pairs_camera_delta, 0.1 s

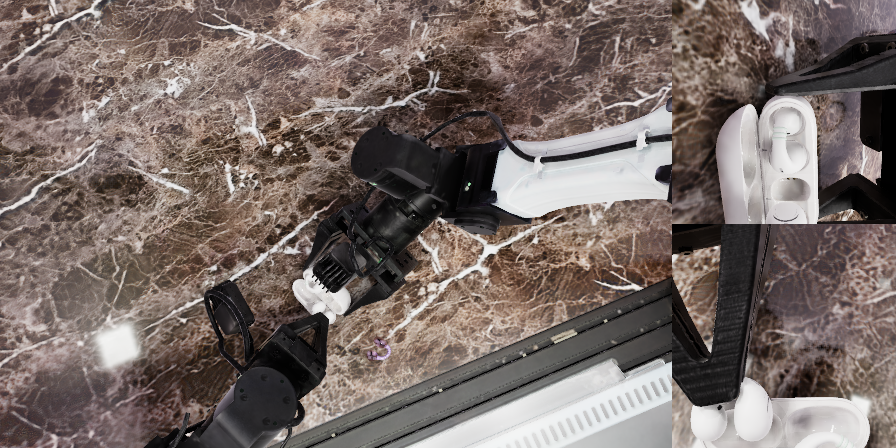R -5 73 736, -65 67 37, -67 -73 15, 68. L -21 115 703, 46 -52 72, 48 -54 -69, 6. Camera 753, 0 -19 -98

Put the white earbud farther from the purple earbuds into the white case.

R: rotation rx=-0.1 ry=-0.1 rz=+0.1 grip=-5 | L: position x=+0 y=-3 z=+0 rotation rx=+1.0 ry=-0.5 rz=-0.5 grip=-5
